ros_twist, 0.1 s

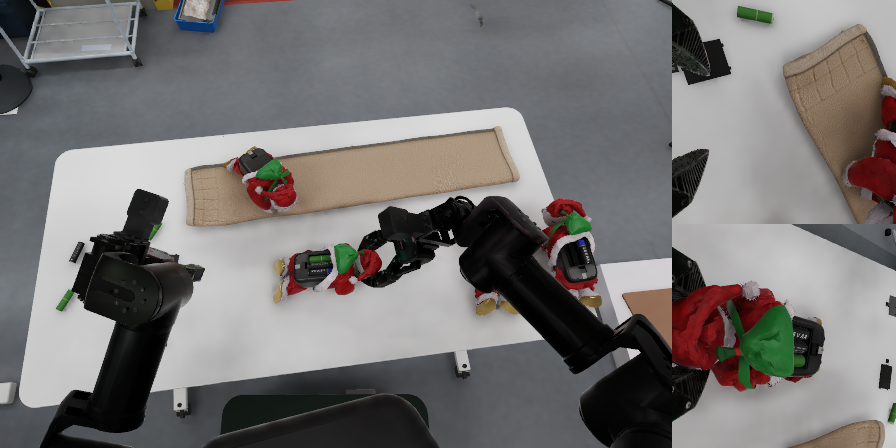R 438 -80 60, -10 64 -77, 99 15 0, 47. L 447 287 77, 36 -15 -92, -36 -93 1, 69. Camera 152 -10 922, 41 -2 -91, -1 -100 1

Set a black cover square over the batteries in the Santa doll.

right_twist: {linear: {x: 0.000, y: 0.000, z: 0.000}, angular: {x: 0.00, y: 0.00, z: 0.00}}
right_gripper: {position: 0.003}
left_twist: {linear: {x: 0.007, y: 0.107, z: -0.031}, angular: {x: 0.13, y: 0.11, z: 0.40}}
left_gripper: {position: 0.070}
